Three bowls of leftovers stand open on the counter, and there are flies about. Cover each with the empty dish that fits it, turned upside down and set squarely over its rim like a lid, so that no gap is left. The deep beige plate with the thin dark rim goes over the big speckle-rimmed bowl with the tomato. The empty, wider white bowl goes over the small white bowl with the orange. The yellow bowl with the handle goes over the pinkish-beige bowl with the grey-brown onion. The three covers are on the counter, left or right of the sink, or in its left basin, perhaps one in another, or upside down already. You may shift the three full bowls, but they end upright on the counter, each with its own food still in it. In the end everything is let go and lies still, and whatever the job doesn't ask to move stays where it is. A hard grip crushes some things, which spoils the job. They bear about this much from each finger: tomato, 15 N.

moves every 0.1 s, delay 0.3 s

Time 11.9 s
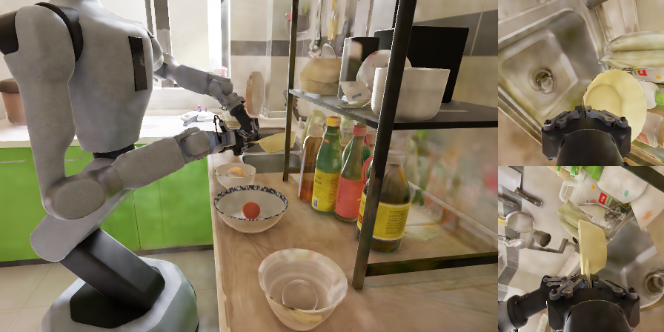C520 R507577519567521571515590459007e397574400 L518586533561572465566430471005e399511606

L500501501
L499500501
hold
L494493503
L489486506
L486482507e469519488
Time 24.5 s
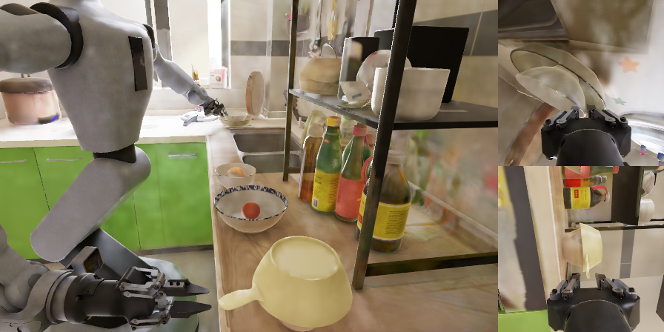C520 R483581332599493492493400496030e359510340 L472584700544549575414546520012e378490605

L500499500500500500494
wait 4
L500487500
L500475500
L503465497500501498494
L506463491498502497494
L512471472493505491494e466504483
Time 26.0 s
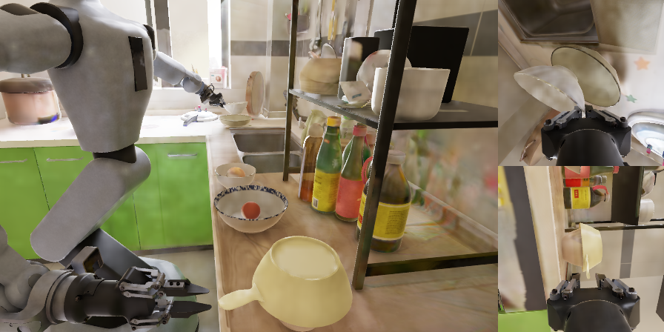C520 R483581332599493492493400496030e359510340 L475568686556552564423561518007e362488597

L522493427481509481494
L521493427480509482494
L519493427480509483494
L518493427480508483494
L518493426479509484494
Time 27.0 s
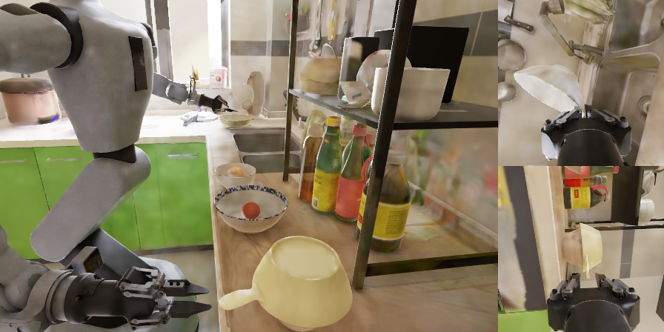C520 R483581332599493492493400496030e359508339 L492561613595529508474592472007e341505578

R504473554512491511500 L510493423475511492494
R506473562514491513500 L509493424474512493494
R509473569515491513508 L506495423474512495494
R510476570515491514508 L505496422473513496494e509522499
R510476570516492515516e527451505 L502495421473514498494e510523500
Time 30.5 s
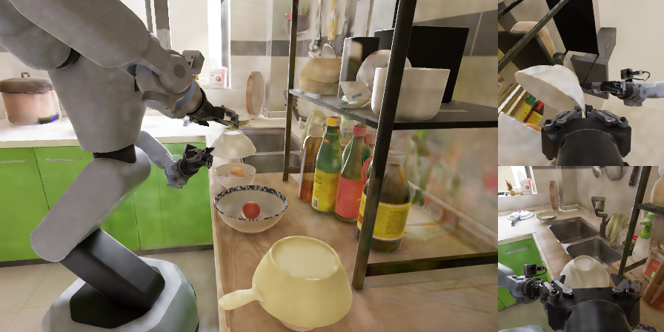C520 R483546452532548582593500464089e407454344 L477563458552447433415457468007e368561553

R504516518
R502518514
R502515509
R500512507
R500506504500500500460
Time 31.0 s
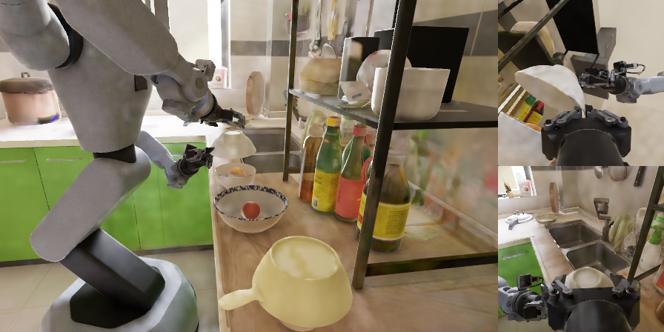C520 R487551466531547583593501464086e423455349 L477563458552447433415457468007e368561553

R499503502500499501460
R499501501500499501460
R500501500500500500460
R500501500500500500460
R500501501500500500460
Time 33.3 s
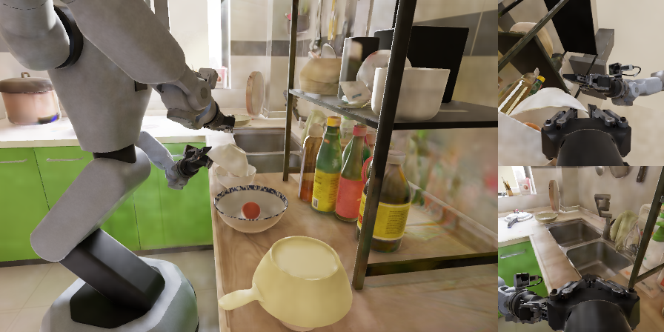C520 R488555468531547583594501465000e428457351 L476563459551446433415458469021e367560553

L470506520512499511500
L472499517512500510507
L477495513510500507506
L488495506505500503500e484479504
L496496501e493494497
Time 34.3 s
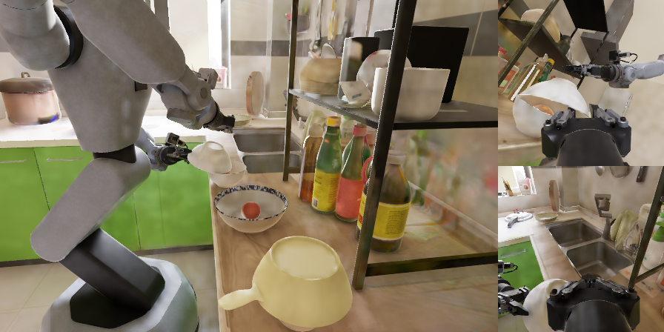C520 R488555468531547583594501465000e428457351 L460570470559470425423452459027e349540563

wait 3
L499499500497503502500
L499499500495506504500
L499500500494508505494
L498500500493508505494
L498501500493508505493e512506507
L498501500493509506495
L499501500493509506494
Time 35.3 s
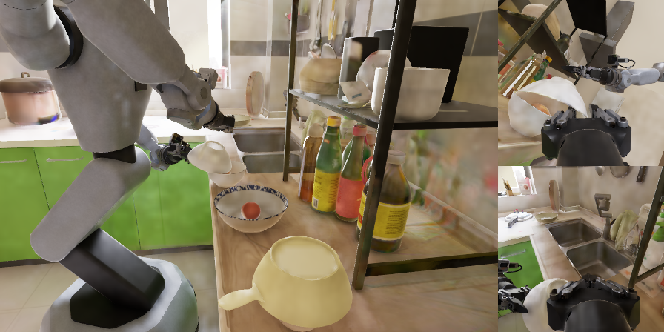C520 R488555468531547583594501465000e428457351 L460569470554468422423445470025e352541566

L499500500493509506495
L499501500493509506494
L498501500493508505500
L499502500495506504500
L499502500496505503500
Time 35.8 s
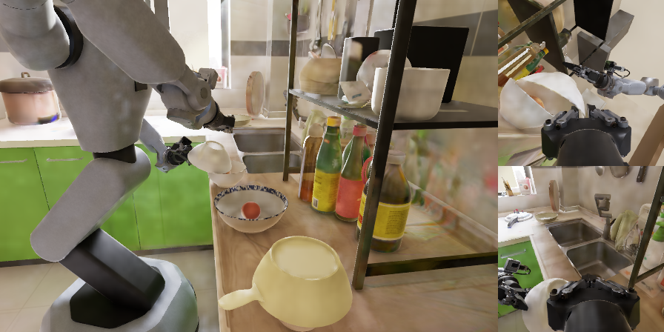C520 R488555468531547583594501465000e428457351 L459569470545462419426433490016e359544570

L500502500498503502494
L501503499500501501494
L500502500500500500490
L500501500500500500493
L500501500500500501494
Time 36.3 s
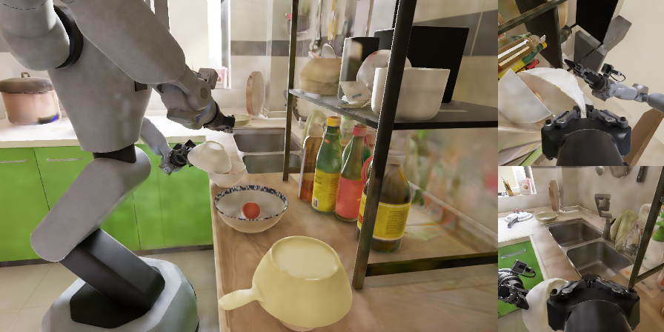C520 R488555468531547583594501465000e428457351 L459569470540458418429429501009e363546572

L500501500500500501494
hold
hold
hold
hold
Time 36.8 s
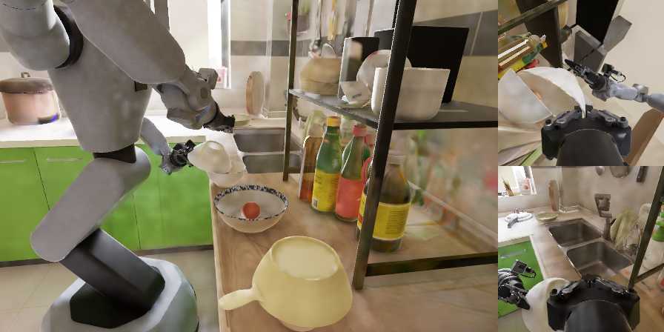C520 R488555468531547583594501465000e428457351 L459569470540458419429429501007e363546571

hold
R498498499500497500514 L501499500500497497494
R496496497499495500512 L502497499499494495494
R498494494499494500527 L503493499498492493494
R497494493500492500519 L503490499498491491494
R498494492500492500529 L504490499498491490494
R498493493499493500520 L505491498498491491494
R497492494499493499529 L510492496498490491494
R496493493499492499520 L514492495498490491494
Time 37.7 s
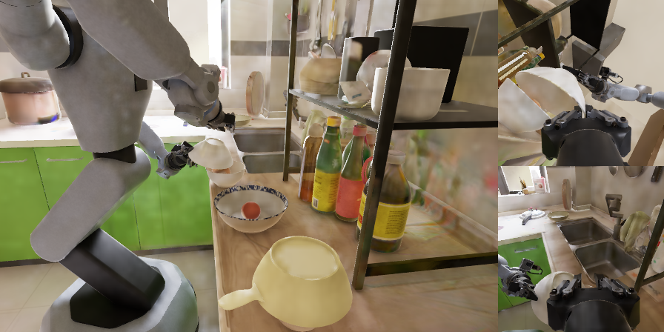C520 R485553466520548586597502476029e427456351 L460567470545453424423437494007e360549565

R497493494500492500528 L519493493498491491494e511518481
R498493494500493500519 L521494492498492491494e516520482
R499494496500494500519 L518495492499494492494
R499495497500495499511 L514495494499495494494
R500497499500498499506 L507496497499497497494
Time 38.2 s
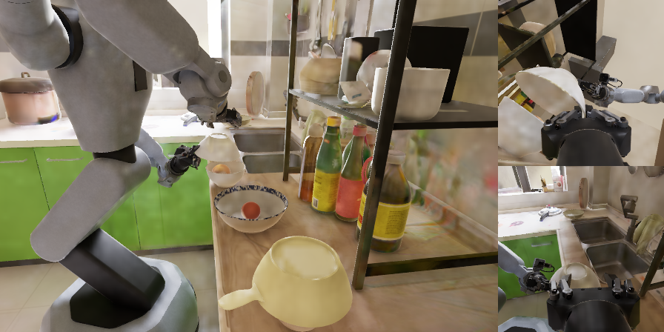C520 R482550463508549587599502490070e426454352 L466564468550444434417448482007e361555556

L502497498
L500498499
L500497499
L500497499
L500497499
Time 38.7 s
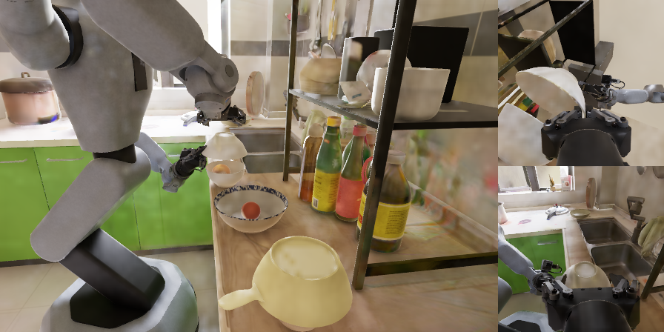C520 R482548461503549587600502495085e426453352 L471564466550440437415452478007e364559551

L500497500
L500498500
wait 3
R499504509500500501500
R498507518500500502500
R496512522500499503495
R496514521500500503495
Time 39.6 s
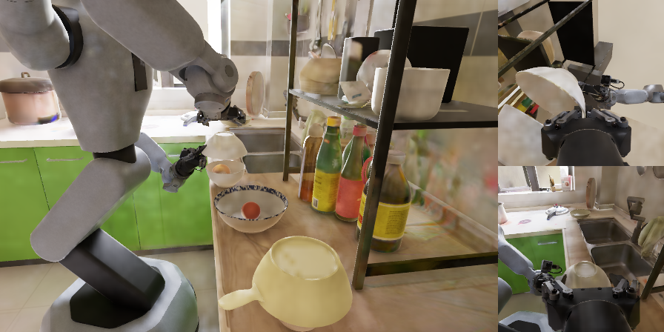C520 R482548462504549587600501495085e427453352 L471563466550440438415453477007e364559550

R498516517
R498516514
R498513510
R500510506e507510501
R501505503500499500460e503508499
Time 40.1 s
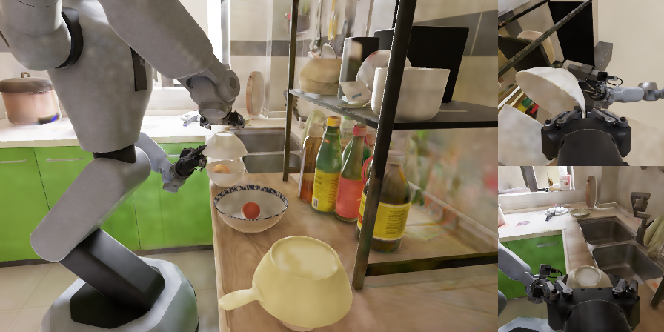C520 R481554472502549587600505495081e435455357 L471563466550440438415453477007e364559550

R500503500500500500460
R500502499500500500460
R500502499500500500460
R500502499500500500460
R500502499500500500460
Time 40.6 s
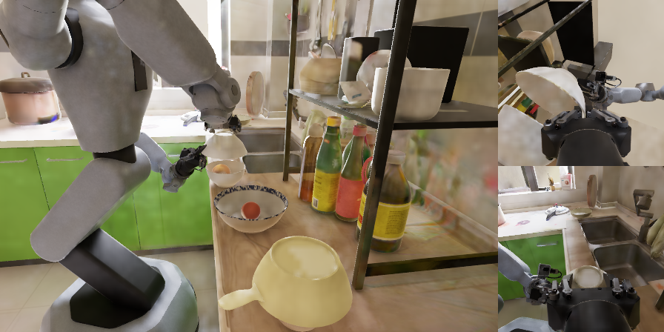C520 R481557475502548587600505495061e438458358 L471563466550440438415453477007e364559550

R500502499
R500502499
hold
hold
hold
L500499500500500500506
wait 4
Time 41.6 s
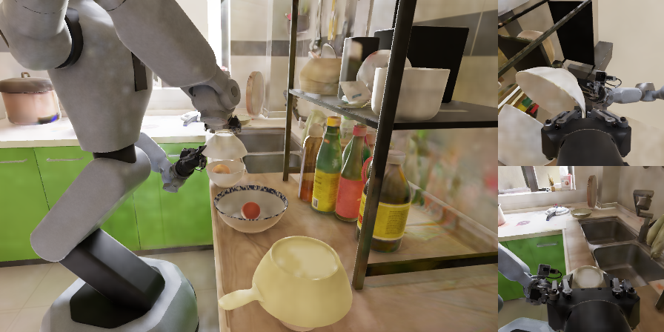C520 R481557475502548588600504495061e438459358 L471563466550440437415453477007e364559550

L500499500500500499508
hold
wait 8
L500500500500500500514
hold
L500502500500500501496
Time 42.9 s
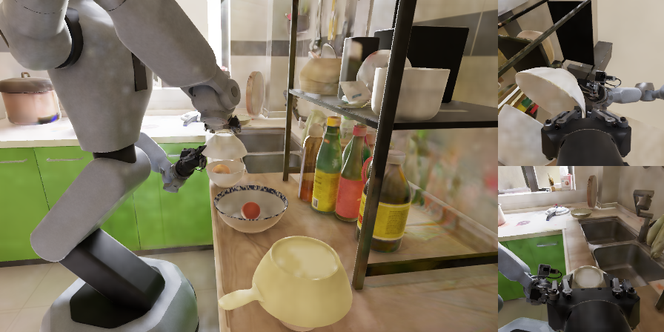C520 R481557475502548588600504496061e438459358 L471563466549440437414453477007e364559550

R501497502500500500460 L501506500500500502490
R500497502500500500465 L500504500500500501492
R500497501500500500479 L500503500
R500498501500500500492
hold
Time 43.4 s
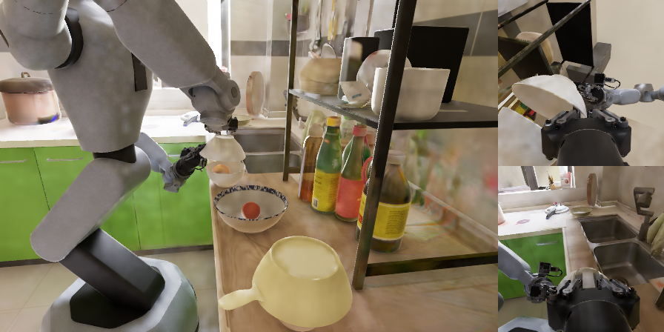C520 R481558474502549587600505495015e438459358 L471562466549439438414454478011e364560550

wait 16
R500495493500500500514
R500489485500500500510
R501486480500501500518
R501485479500501500512
R501488483500500500513 L500500500500500500490
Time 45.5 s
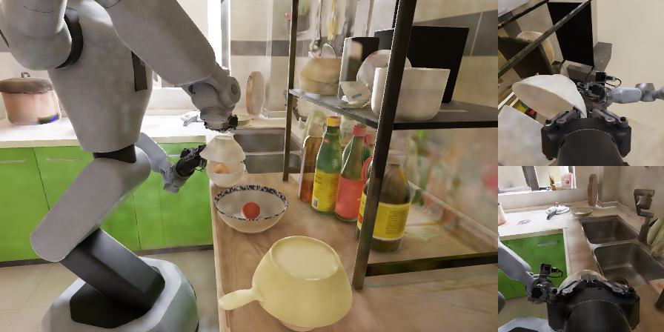C520 R481556473501549587600505496006e436458357 L471563466549439438414454478011e364560550

R501491488500500500508 L500500500500500500490
R501496493 L500500500500500500491
R502499497 L500500500500500500492
L500500500500500500492
hold
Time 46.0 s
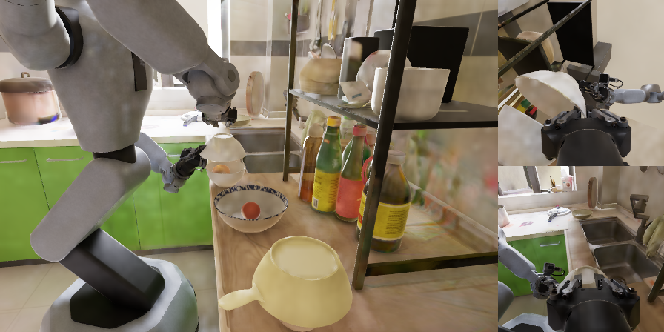C520 R481550465501549587600505496025e428455352 L471563466549439438414454478009e364560550

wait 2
R494497480498507502500 L500493500
R488492460495514504500 L500486500
R481486448493519506500 L501480500500504502492
R478484443492521506500 L504479501500507504492
R480484451497521506500e403534471 L507476502499511506492
R484485460501520506500e409562476 L511476503497515508492
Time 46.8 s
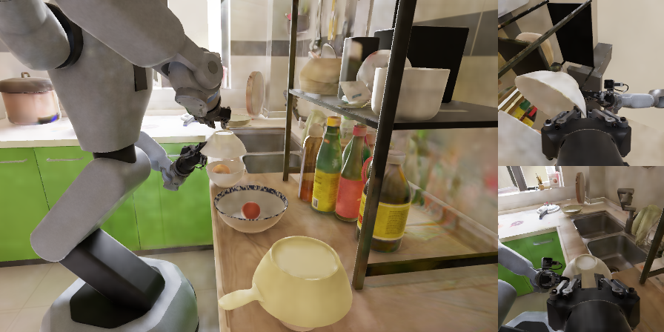C520 R478548453511554583598509481026e413455346 L471560465550439438415452478009e364559552

R490490480511517507500 L512477503497517508492e525496534
R498491497520515506500 L513477502498517508492e528496533
R500497503524515508500 L513477501498518509492
R502497505526517507500e450615524 L513476502497518509492
R500507499524518510500e433649532 L513476503498517508492
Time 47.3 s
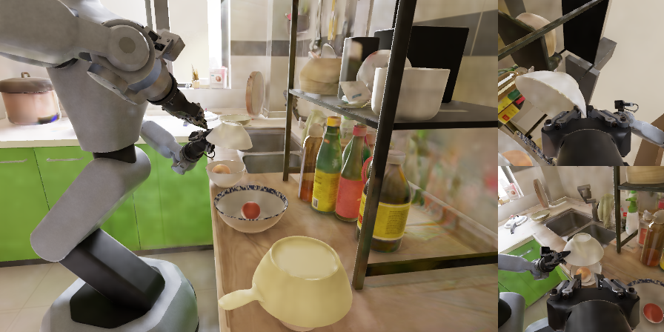C520 R469542433532554578583524450026e371474336 L476550466542444429421439501009e371556565

R502500510533520510500e424673538 L514477502498518509492
R502498516539521511500e422671547 L514477502497518509492
R502499516542522512500e417671557 L514477502497517508492
R503500518542518513500e425671559 L515479503498517509492
R505501518542513514500e429675564 L515480503498517509492
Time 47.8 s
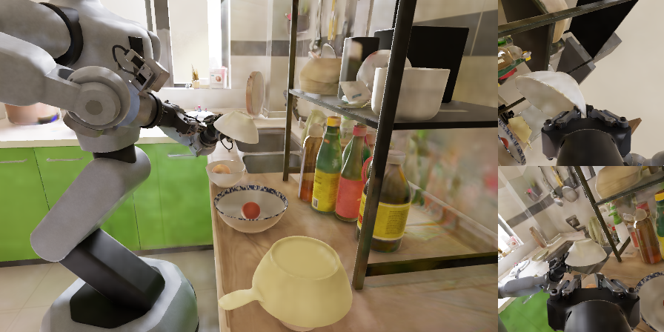C520 R470541433546530583568549445026e363480336 L483539466527447420439426529009e387554577

R509503521542502513500e445685565 L514481503498517508492
R511506520538492510500e451696574 L514482502498516508492e546484519
R518500516539488507500e458699585 L512486502499512507492e541480520
R524498508542487506500e471688593 L507492500500509505492
R531500493542490508500e490651592 L503497499500504502492
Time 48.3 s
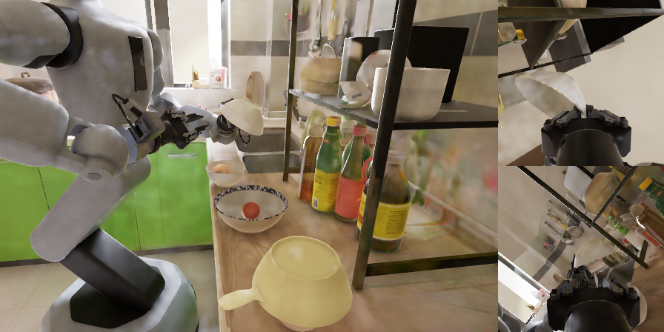C520 R470540444552496585553579471026e368499337 L489528467510445417465420548009e405552582

R533507490538491509500e518598574 Le515484512
R522508502522493505500 Le516479516
R512503508512493501500 L499502500
R505502505506496500500e519504503
R503503502e509497495 Le504495504
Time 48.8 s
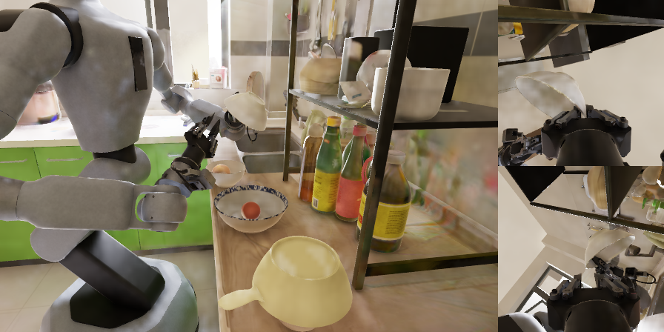C520 R477538452532449580547582533026e372554363 L492524468505445417475419552009e418546588

Le505493504
hold
hold
hold
hold
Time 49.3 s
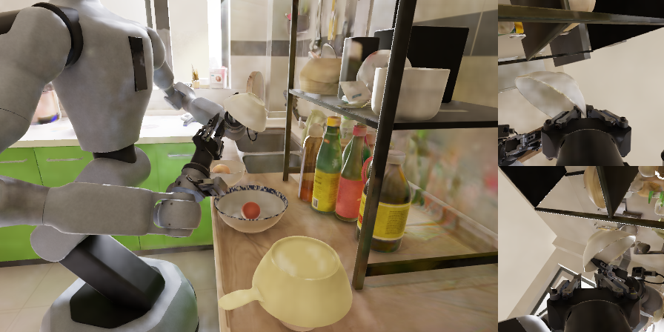C520 R479538454528443577545579542026e379557365 L492524467505445416475418552009e420543590

hold
hold
hold
R501495505
R502491510500500501500
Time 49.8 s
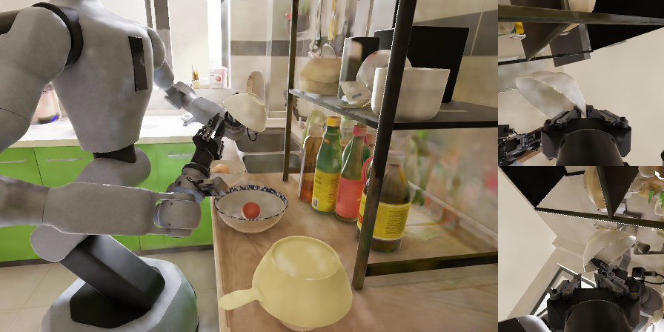C520 R479538453528443577545579542026e379557365 L492524468505445416475418552009e421542590

R502485515e509494492
R502483517e512492490
R502485517500499501500
R503486515
R504488512e512496496
R506489509e516494493
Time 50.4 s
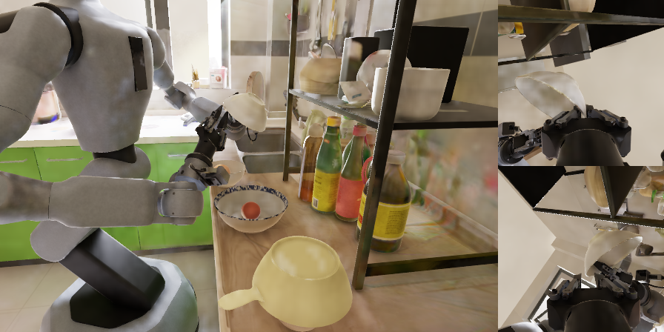C520 R481533459530444577544580541026e382556363 L492524468505445416475418552009e421542590

R505494507
R503495505
R501497503500500500474
R500498502500499500474e505497497
R500499501500500500484e504496496
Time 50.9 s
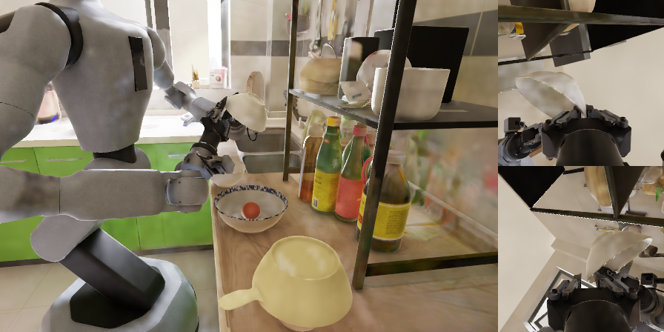C520 R484528463530443577543580542026e387554361 L492524468505445416475418552009e421542590

R500501500499500500494
R500501500500500500494
R500500500500500500494
hold
hold
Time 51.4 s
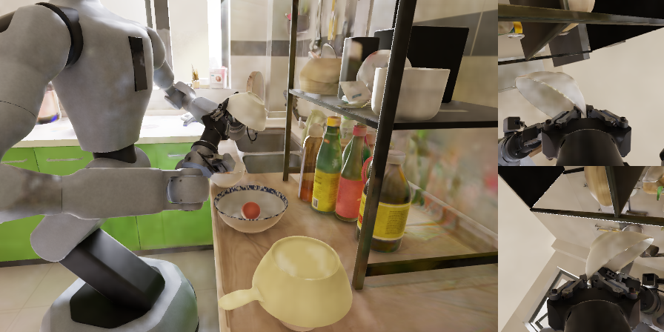C520 R484528464530443577543580542007e388554361 L492524468505445417475419553009e421542590

hold
hold
L500501500500500500509
hold
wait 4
L500498500500500501514
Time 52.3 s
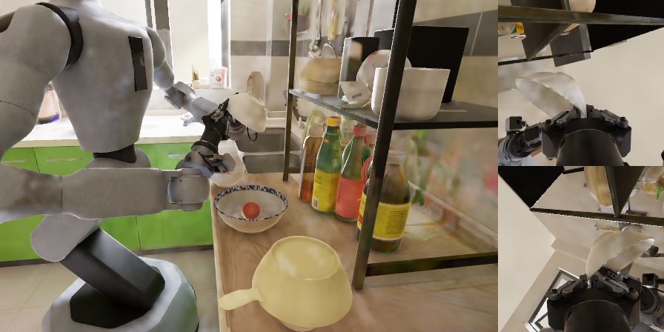C520 R484528464530443577543580542006e388554361 L492525468505446416475418552010e421542590

L500499500500500501506
L499498500
hold
hold
hold
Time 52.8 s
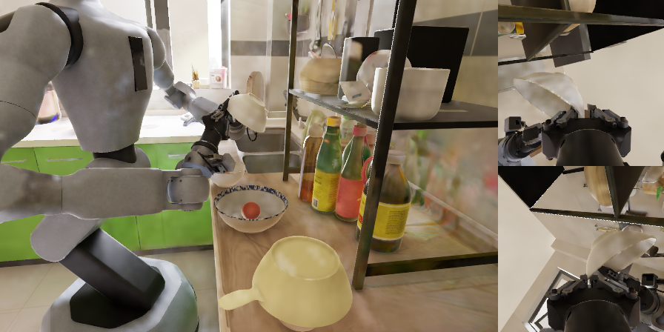C520 R485528464530443577543580542005e388554361 L492524467505445416475418552019e421542590

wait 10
L500500500500500499515
L500500500500500499515
L500501499500500500510
L500503499
L499503499
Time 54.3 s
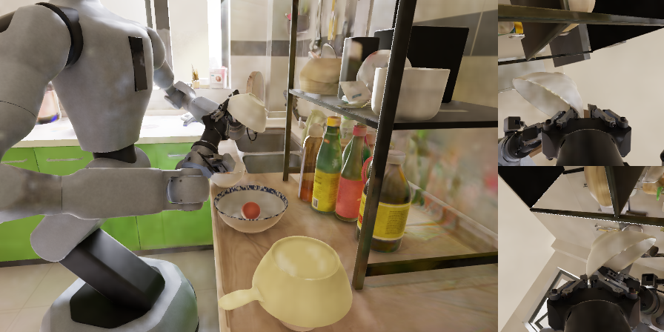C520 R484528464530443577543580542005e388554361 L492524468505445417475418552025e421542591

L499502499
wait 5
L498506507
L496512515
L496520521e504481513
Re507493493 L496521523e506478514
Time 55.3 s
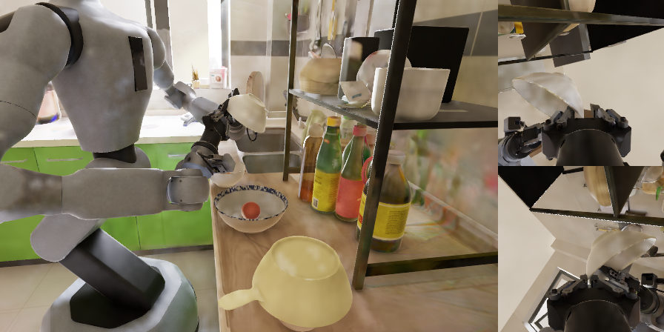C520 R484528464530443577543580542005e388554361 L491524468505445417475419553031e421541591

R500501501500500499496e507492492 L495524523
R498502501499501498496 L494524523
R495511505497505495496 L492527524505501500500
R491518509495509492496 L490529525509502499500e502474514
R486527514494513489496 L487533527515502497509e504462519
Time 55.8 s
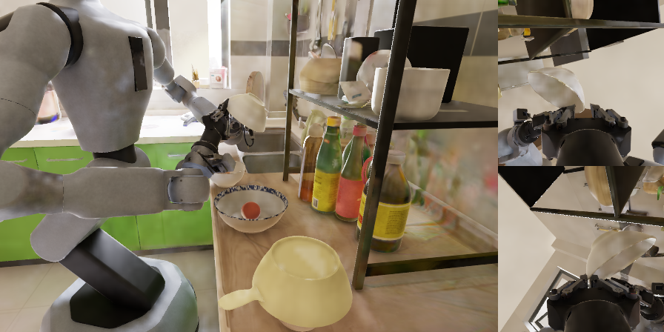C520 R484528464530443577544580542005e389552359 L488533479505444417475419553031e421534596

R482532517492516486496 L483537527520503497508
R480536519491517484496 L481538528522504497512
R481536519491518484496 L481538528522505496508
R481537519491518484496e475516523 L481537528523505496511
R481538519491518484496e474517526 L481537528523505496507
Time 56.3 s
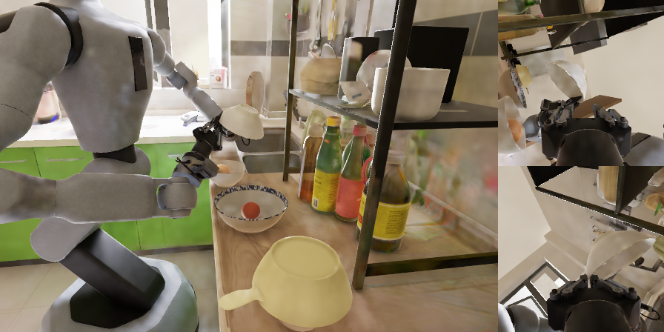C520 R479540470535447577567572519005e383555363 L481550492499465406473410534039e421519603

R483537517492518484496 L480536527522505496510
R483537517492518485496 L480535526521504497507
R485536514493514488496 L483526520516504498507
R487533512494511491496e476513535 L487518514511503499500
R495528506497507495496e479513534 L494509507505501499500
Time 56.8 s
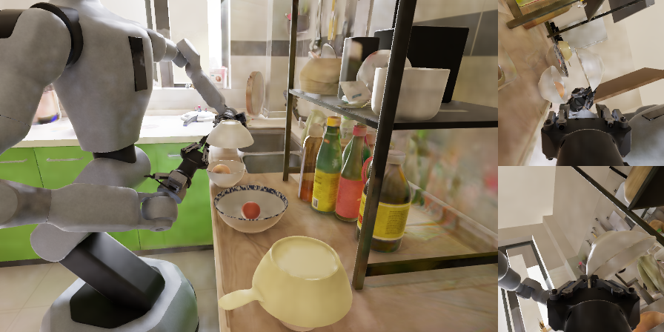C520 R471559480544447573587546481005e372563374 L472570507489506401466406498055e425496608

R499524500500503499496 L497503502
R502518498
R502512499e493506519
R501505500e492505517
R501502499
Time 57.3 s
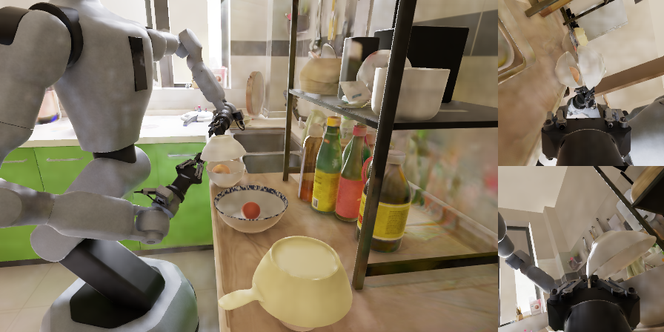C520 R467573484547447571588535467005e364568388 L468577512487519403464408487060e428487607

hold
R498500501
R498500501
R498500501
hold
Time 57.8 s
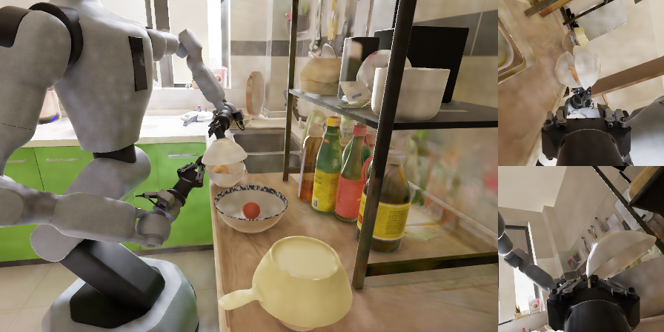C520 R468575484548447570588534466005e363570392 L468577512486519403464408487060e428487607

hold
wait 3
R499504498
R498509497502500501496
R499513497e496504517
R500514498501500501496e496505519
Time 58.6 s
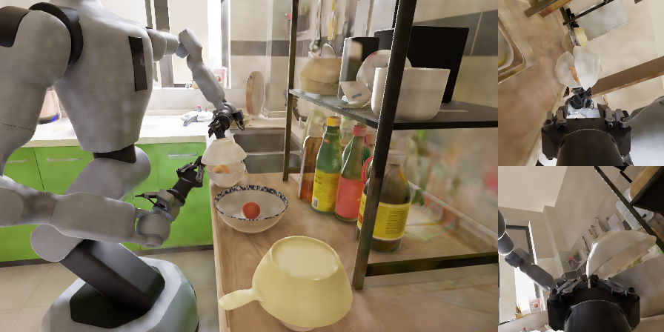C520 R467575484547447570588534467005e363570393 L468577512486519403464408487060e428487607

R502513497
R502512498
R503509499
R504507499
R503505499
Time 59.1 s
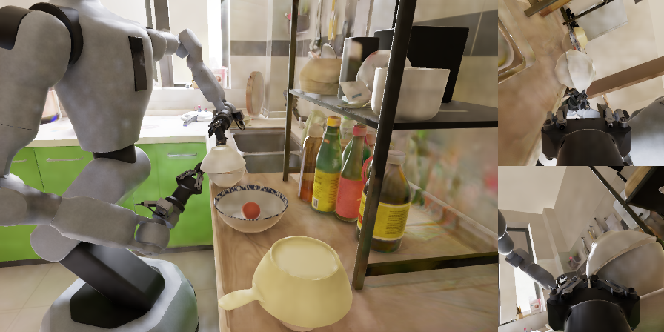C520 R467581483548446570588536468005e363571397 L468577512486519403464408487060e428486607

R502504499
R502502499
hold
Re499501505
Re499501505
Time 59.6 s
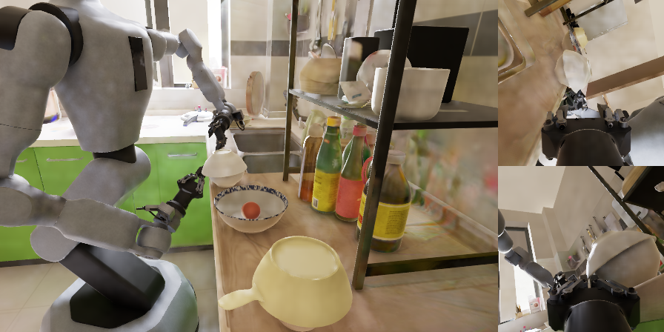C520 R468583482548446570588536468005e364572398 L468577512486519403464408487060e428486607

hold
hold
hold
hold
hold
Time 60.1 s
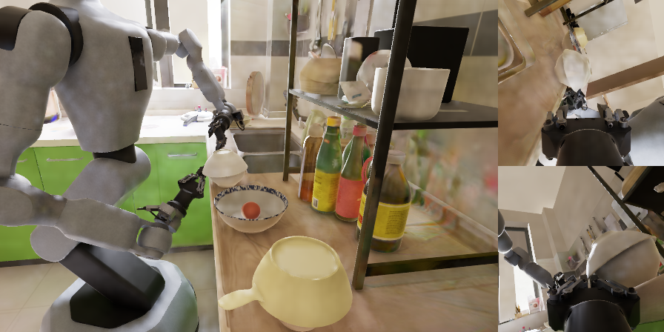C520 R468583482548446569588536467005e364572399 L468577512486519403464408487060e428486607

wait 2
R500501500
R501502500
R501502499
R502502499
R501501500501500500514
R500500500
R500500500500500500505
R500500499
R499503500497500501500
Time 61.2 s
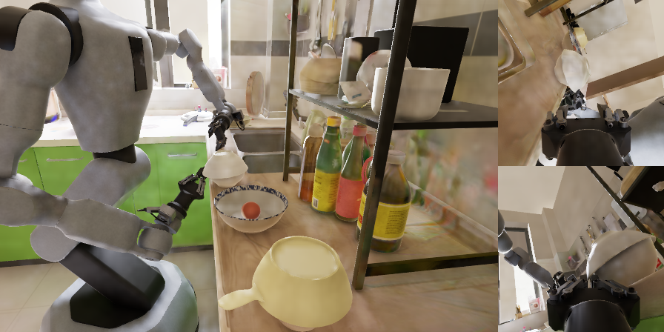C520 R468584482548446569588536468010e365572400 L468577512486519403464408487060e428486607

R497507500494499502500
R495510500491499503500
R495512500490498503500
R495511500491498503506
R496510500491499504506e487494495
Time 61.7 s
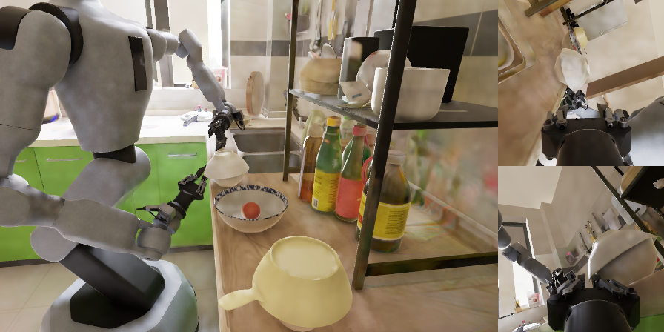C520 R468586482548451572587536466013e363571397 L468577512486519403464408487060e428486607

R495508501493499503505e487496500
R498505499496500502500
R500503499
R499502499
R499502499
